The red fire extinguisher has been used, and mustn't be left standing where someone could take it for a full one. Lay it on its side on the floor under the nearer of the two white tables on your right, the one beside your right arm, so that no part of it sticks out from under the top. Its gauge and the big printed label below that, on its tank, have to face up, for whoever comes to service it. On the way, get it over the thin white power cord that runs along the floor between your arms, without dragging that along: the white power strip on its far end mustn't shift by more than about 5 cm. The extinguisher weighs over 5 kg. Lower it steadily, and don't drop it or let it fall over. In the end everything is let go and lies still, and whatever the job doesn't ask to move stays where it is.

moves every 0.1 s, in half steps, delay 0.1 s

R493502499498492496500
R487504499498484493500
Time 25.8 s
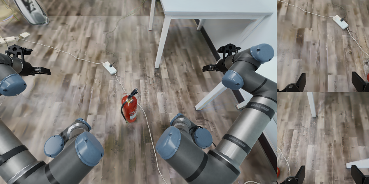C560 R618648376498587548600499506088 L361647361496588547600501506088

R466512496496460480500
R447520495494440471500
R420530493491408457500
R400540491489384447500
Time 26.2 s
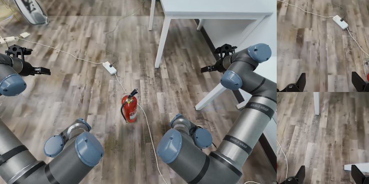C560 R614649375497588547598492520088 L361647361496588547600501506088

R383546489487362440493
R372550486487346437493
R365552485487338437491
R362552485489332438490
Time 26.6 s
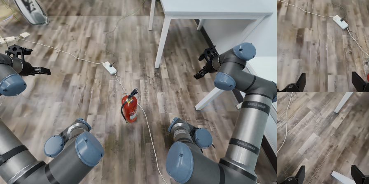C560 R601654374495591540569474568086 L361647361496588547600501506087

R360554484490328442492
R360554484490326445495
R360554484492324449494
R359554486493324454495
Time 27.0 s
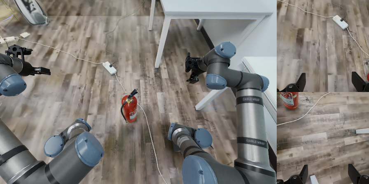C560 R584660373493595531500469595078 L361647361496588547600501506087

R359550486494322459494
R359550486494322462495
R359550486496320466494
R359550486496318472495
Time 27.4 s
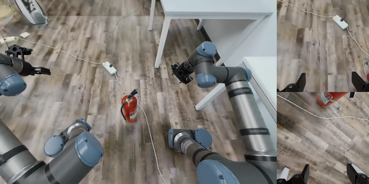C560 R567667371491597521431478569073 L361647361496588547600501506087

R359550486497318476494
R359550486499318480495
R358552484499318486493
R355552484501318490495
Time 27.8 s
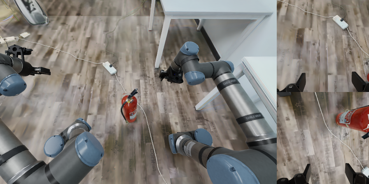C560 R550673369489599512401489501068 L361647361496588547600501506087

R355552484501316496494
R356552486501316499495
R356550486502316504494
R356550486503318508495
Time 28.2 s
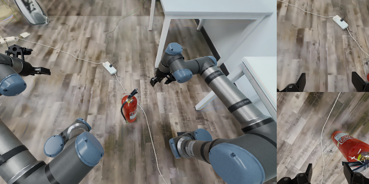C560 R533679367487599502428492431063 L361647361496588547600501506087

R356550486505318513493
R358552484505318518494
R363550484505326521494
R369548487505334524500
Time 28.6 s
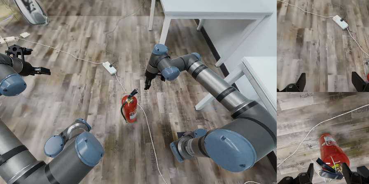C560 R516685366485598492496491400058 L361647361496588547600501506087

R385542487505356524500
R399536489505374521500
R425528491504404517500
R443520494504430514500
